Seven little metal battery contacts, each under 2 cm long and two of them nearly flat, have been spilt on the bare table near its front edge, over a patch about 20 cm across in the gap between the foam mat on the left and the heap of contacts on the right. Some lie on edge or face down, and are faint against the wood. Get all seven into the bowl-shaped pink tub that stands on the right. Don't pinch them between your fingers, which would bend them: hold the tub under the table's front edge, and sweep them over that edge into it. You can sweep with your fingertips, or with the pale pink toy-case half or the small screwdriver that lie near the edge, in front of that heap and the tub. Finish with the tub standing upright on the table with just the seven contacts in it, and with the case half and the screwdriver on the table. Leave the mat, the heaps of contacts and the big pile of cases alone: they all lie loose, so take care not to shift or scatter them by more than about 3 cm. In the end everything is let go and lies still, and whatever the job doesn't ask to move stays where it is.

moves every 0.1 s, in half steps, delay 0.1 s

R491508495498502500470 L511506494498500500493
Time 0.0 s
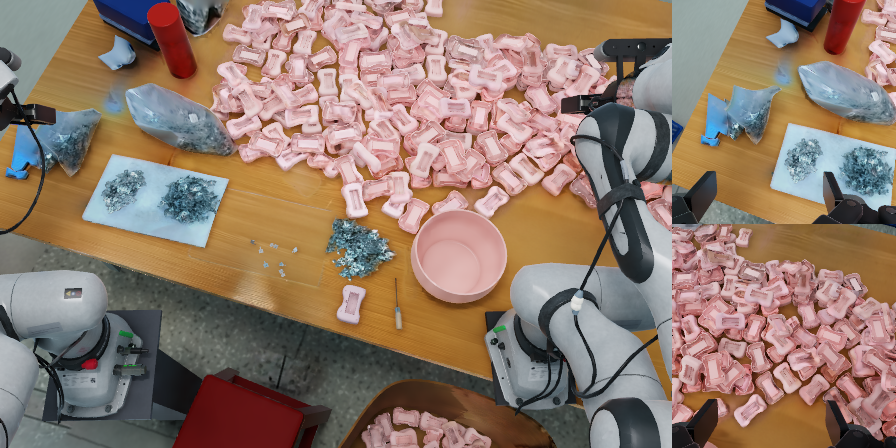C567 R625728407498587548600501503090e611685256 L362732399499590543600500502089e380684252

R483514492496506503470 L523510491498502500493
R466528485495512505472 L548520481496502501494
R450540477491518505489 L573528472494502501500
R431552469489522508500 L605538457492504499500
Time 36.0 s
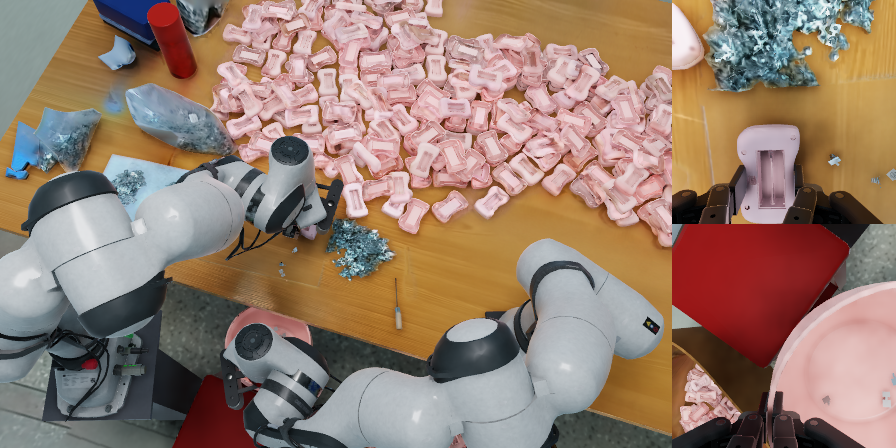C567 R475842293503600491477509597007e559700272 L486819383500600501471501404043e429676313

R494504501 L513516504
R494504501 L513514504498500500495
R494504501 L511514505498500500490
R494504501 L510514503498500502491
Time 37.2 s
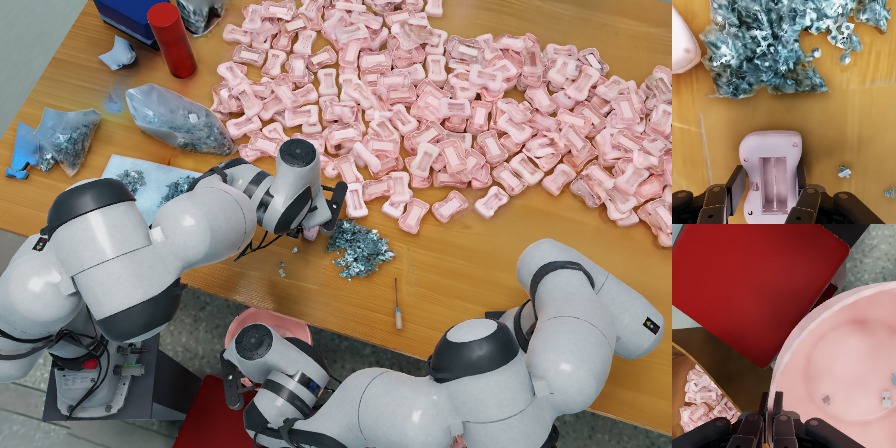C567 R474842293503600491477509597007e559700272 L487822384499600500471500404047e433679312

R498504502 L494490483
L487490467
L480488454
L473488439
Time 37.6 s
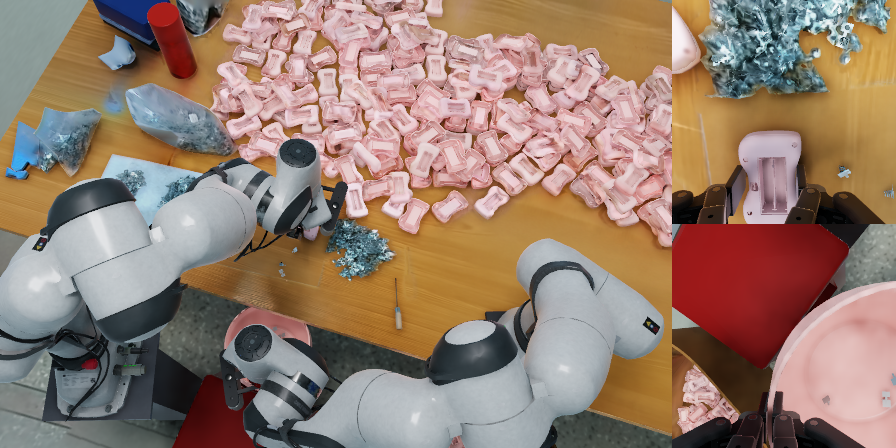C567 R474843293503600492477509597007e559701271 L487822383498600500470500405047e433679311

L466486430
L464484430
L464482430
L464482430501496496500
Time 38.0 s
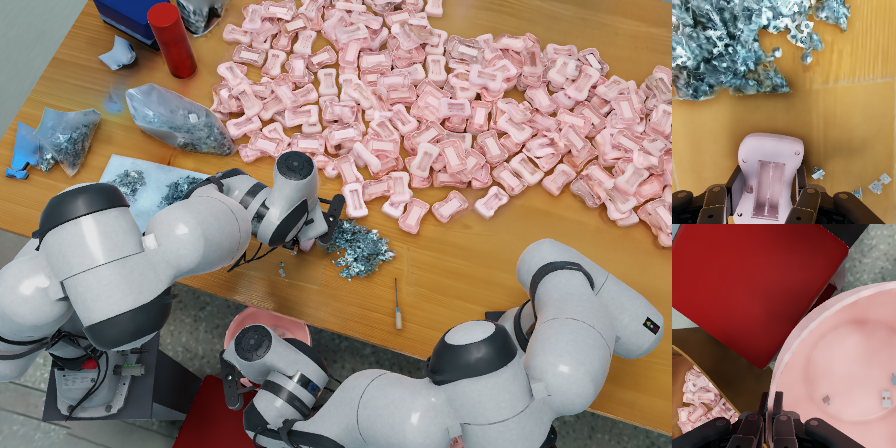C567 R474843293503600492477509597007e558701271 L484823375498600499469499405047e431677309

L466482430
L466482428e446462473
L466482428e446462473
L466484428
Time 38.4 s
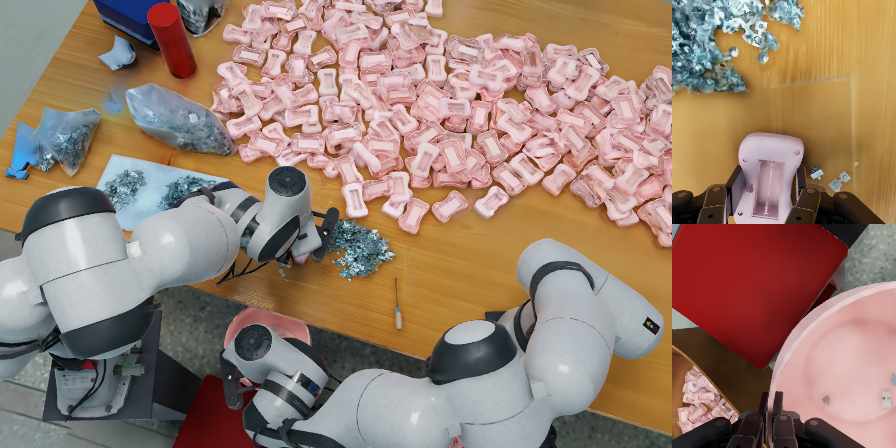C567 R474843293503600492477509597007e558701271 L481822367498600500469499405047e427674305

L468488428
L468488428
L466488428
L466488428
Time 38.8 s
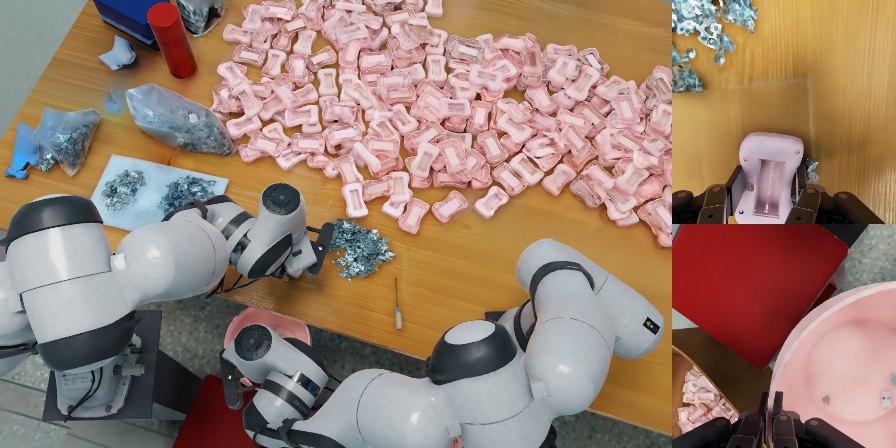C567 R474843293503600492477509597007e558701271 L479822358498600500470500405047e423671302

L466488426
L466490426
L464490426
L464490430
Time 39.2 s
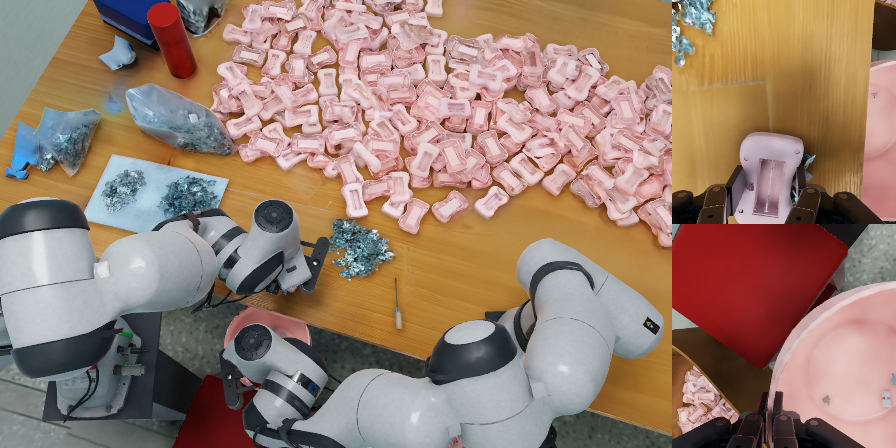C567 R474843294503600492477509597007e558701271 L477822350499600500471500404047e418669299

L465490434
L466490442
L468492446
L469492452
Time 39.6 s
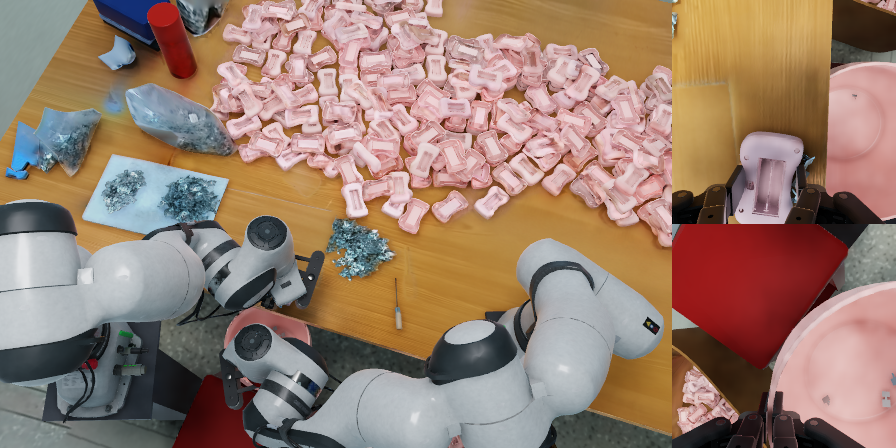C567 R474843294503600492477509597007e558701271 L475821343499600500471500404047e415667298

L470494456
L472494461
L473494463
L476494471
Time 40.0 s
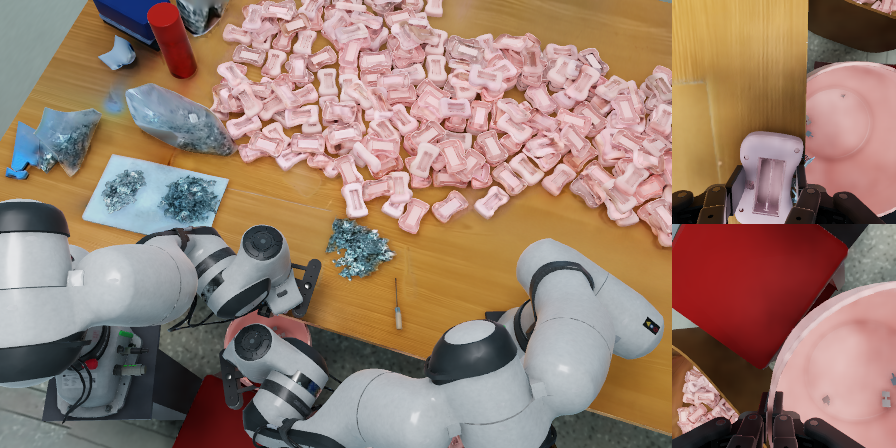C567 R474843294503600492477509597007e558701271 L473821339499600500471500404047e413666298

L479496477
L479498481
L481498482
L481500482
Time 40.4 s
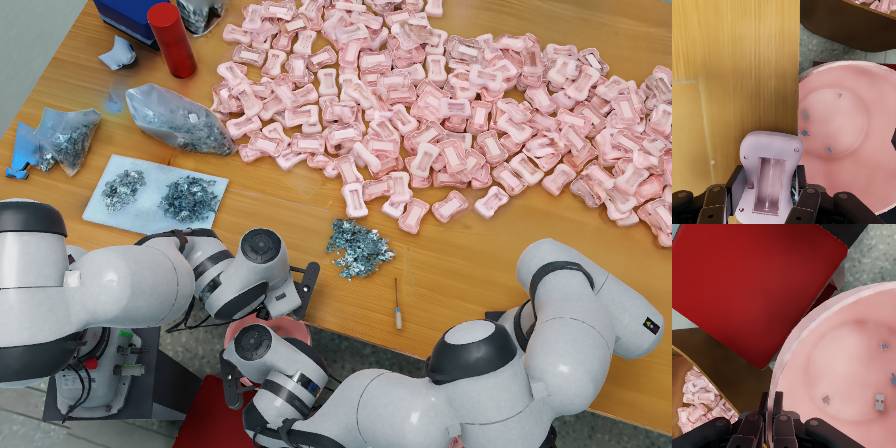C567 R474843293503600492477509597007e558701271 L473821338499600500471500404047e412666297

L481502482
L483502482
L483502482
L484500484
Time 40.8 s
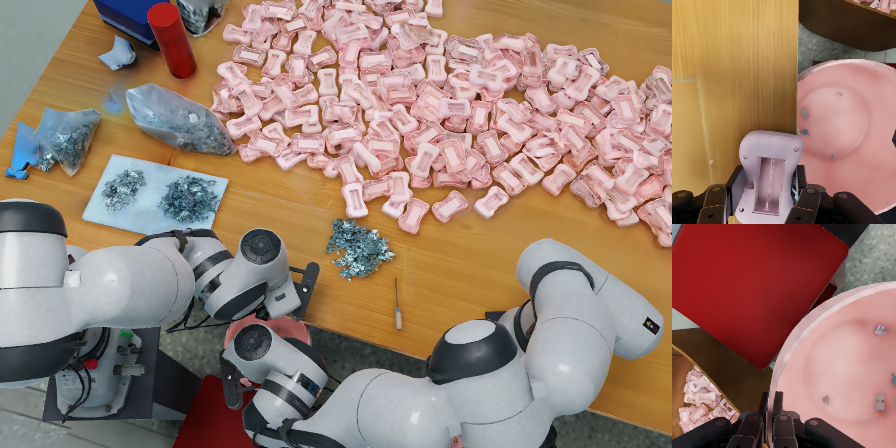C567 R474843293503600491477509597007e558701271 L473821337499600500471500404047e412666297

L484500486
L484500486
L486500486
L490498485
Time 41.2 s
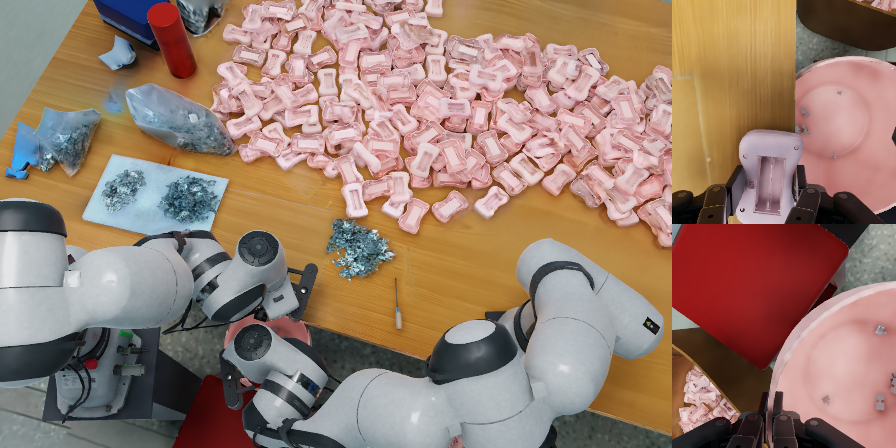C567 R474843293503600491477509597007e558701271 L471822337499600501471501404047e411665298

L495496491
L499496496
hold
L501500504
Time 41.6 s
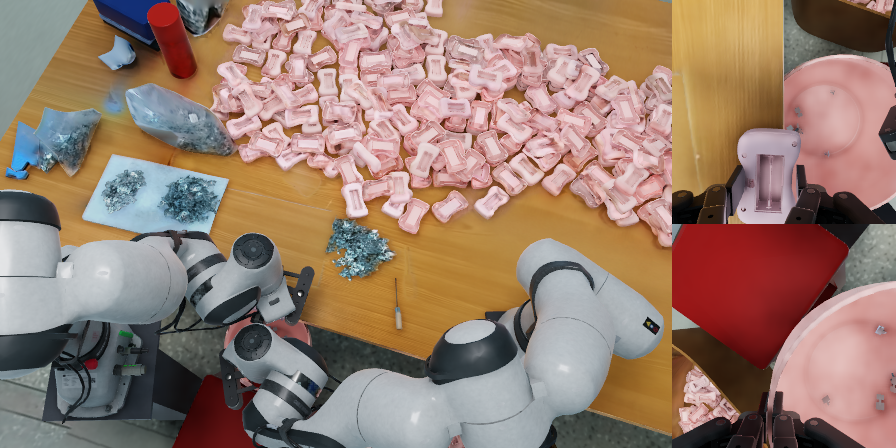C567 R474843293503600491477509597007e558701271 L470821335500600499471499404047e410664300

L501500506
L499502508
L499502508
L501502508
L501502506
L501502506
L501502506
L501502506
L501502504
L501502504
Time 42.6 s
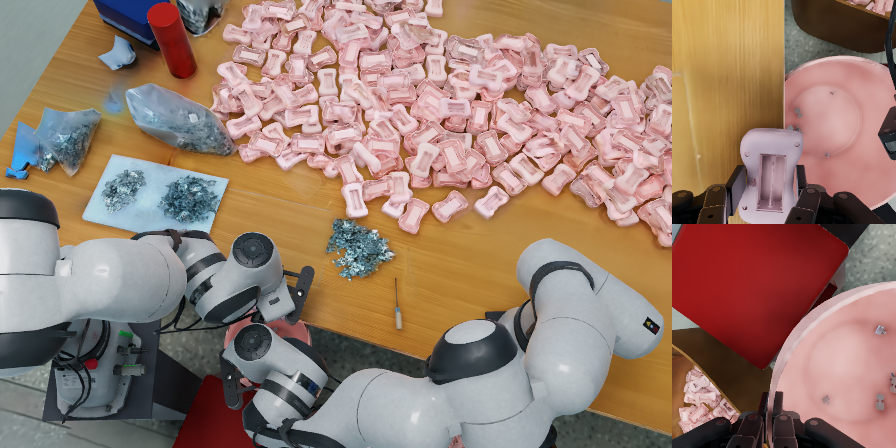C567 R474843293503600491477509597007e558701271 L470821335500600500471500404047e409664300

L501502504
L501502504
hold
hold
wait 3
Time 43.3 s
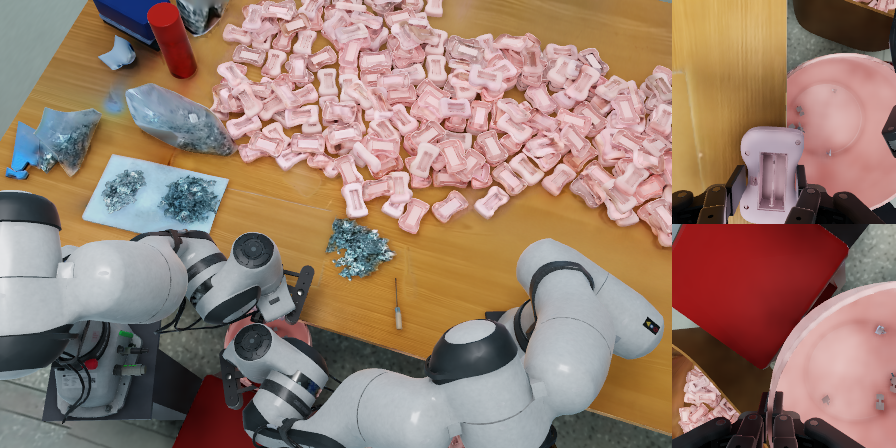C567 R474843293503600491477509597007e558701271 L470822336500600500471500404047e410664300

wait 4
L500504500
L500508502
R498500486500502500493 L500508502
R496500472500504500493 L502508502
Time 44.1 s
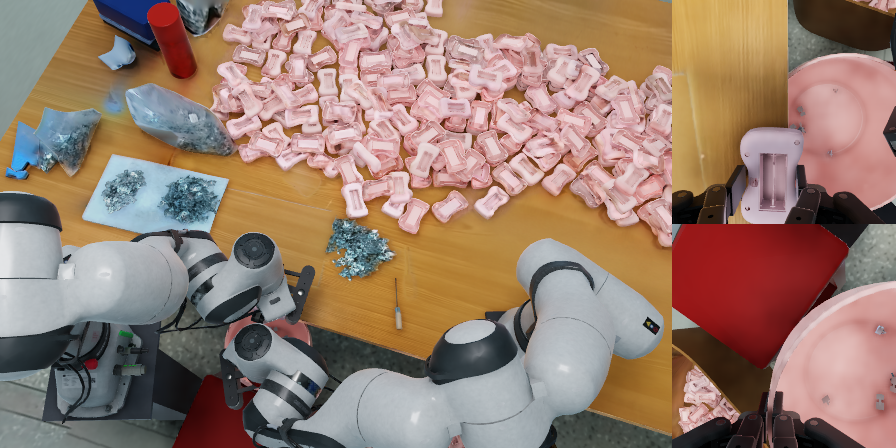C567 R474843293503600491478509597007e559701271 L470822336499600501470501405047e410665299

R494502442500508500493 L502506500498498500485
R490504415500512502493 L504504497498498498485
R486500397500516502493 L502492498498498498487
R483498389500516502493 L502482498498498498489
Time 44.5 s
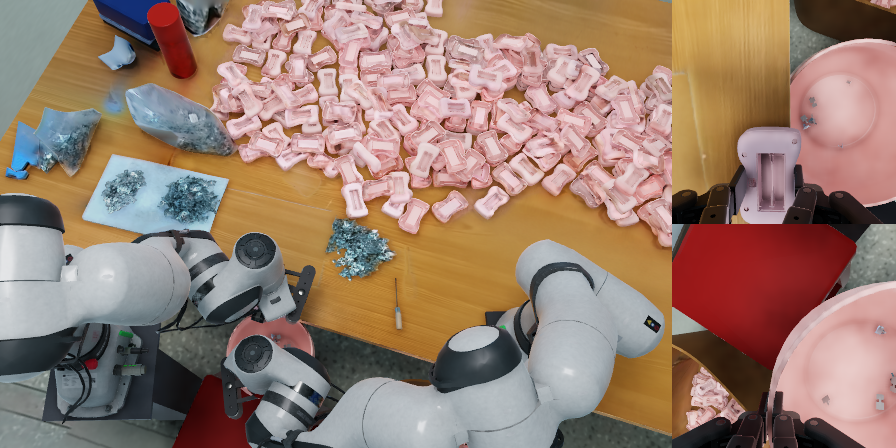C567 R475842284503600491483509598007e561701268 L471822337499600501470501405042e411665299

R480478410500518502493 L497474508498498498489
R481462432500518502493 L494466515498498498489
R483428462500518500493 L488472528496498499490
R487396482500518500493 L482480533492496497490
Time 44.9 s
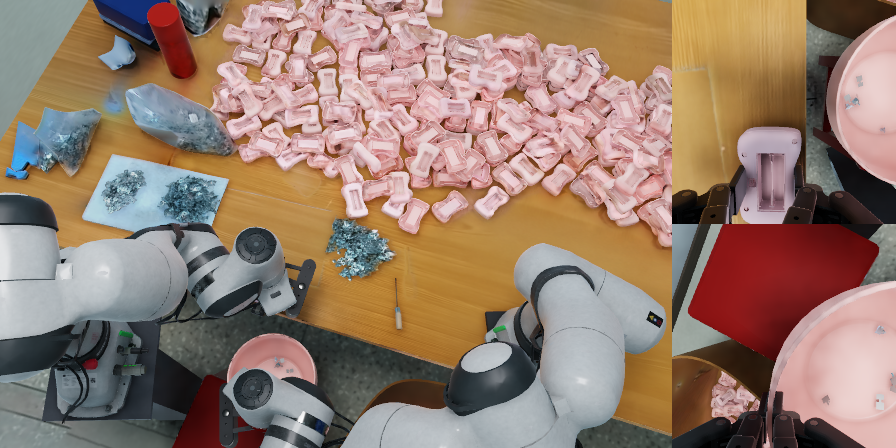C567 R474838271501600491493509599007e567699264 L470819343499600504469504405042e410664300

R492360489500522500493 L474490546490496497490
R501334492498524500493 L470496559490500497490
R513322494498528498493 L469496565492500497490
R522320495498530498493 L474496562492500497490
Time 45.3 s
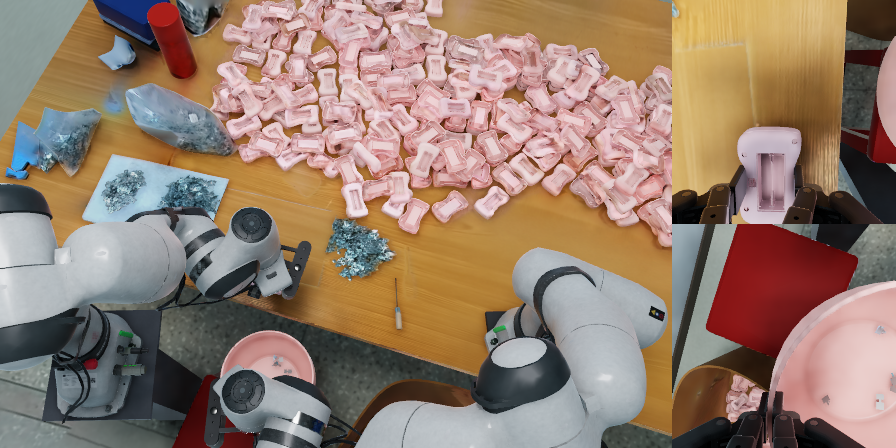C567 R471816270499600492505508600007e575690266 L466818353498600504471503404042e410664303

R534340509498536498493 L484502543491500495490
R541360523498542498493 L492508527491500495490
R553394547500550498493 L499514510493500495490
R561418564500556498493 L504518499494498497490
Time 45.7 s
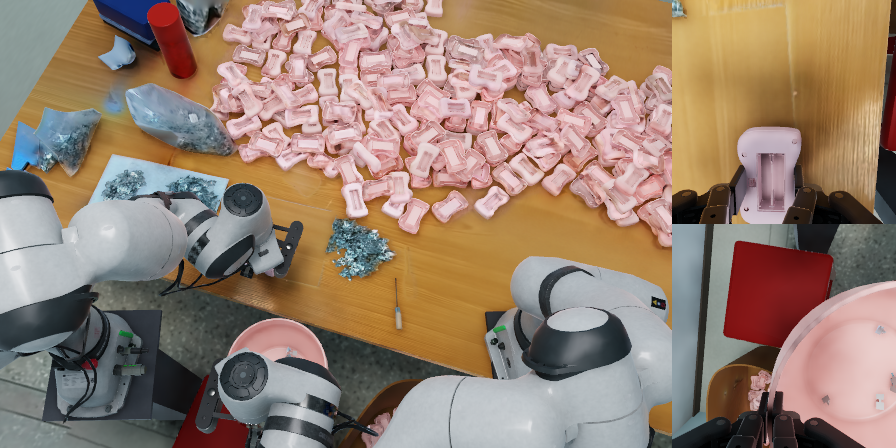C567 R475792273498600491527509596007e586677272 L463819361498600502470501405042e412664307

R570448583500562498493 L505518495
R577468592500566500493e577462520 L505518495
R578482600502568500493e575476506 L504514499
R575490603504568501493 L504510501
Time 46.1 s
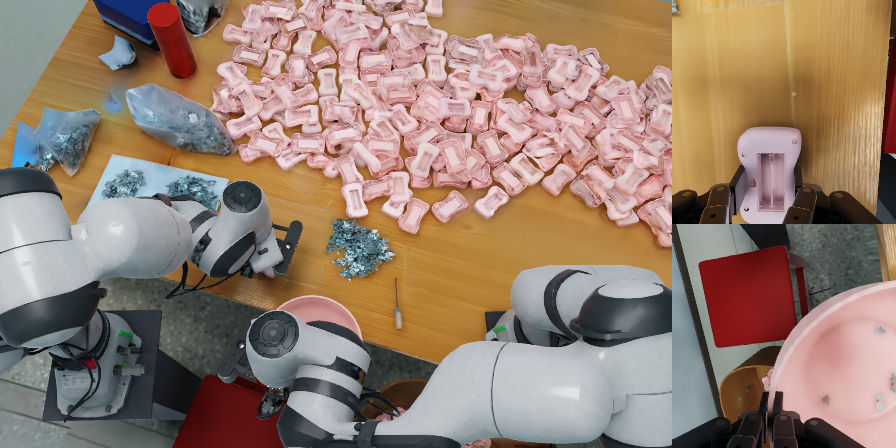C567 R487785288497600491558509581007e597670276 L463821360499600500470499405042e413665308

R569492602505568505493 L504506501
R563492602505568507493 L504502501
R557490607507568509493 L504500499
R556486613511568509493 L504500499
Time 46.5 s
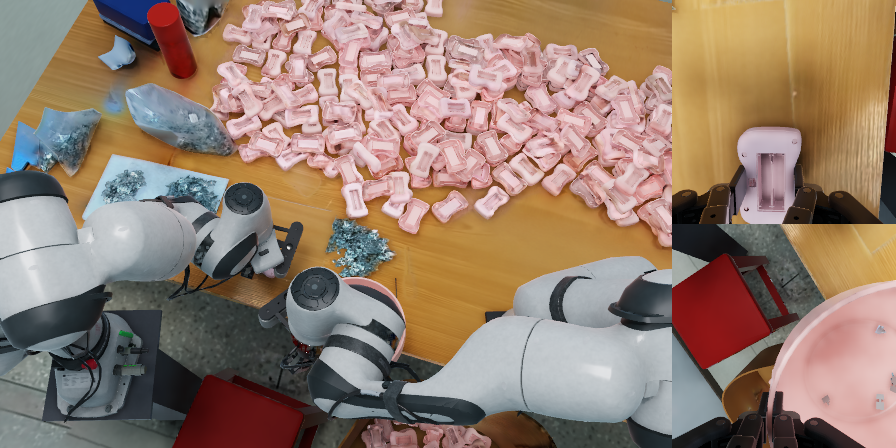C567 R501786302498599489583508555007e605668277 L463822360498600500470500405042e415666307

R557482617516566510493 L504500499
R559480619516564510493
R563478617516562510493
R564476616515562508493
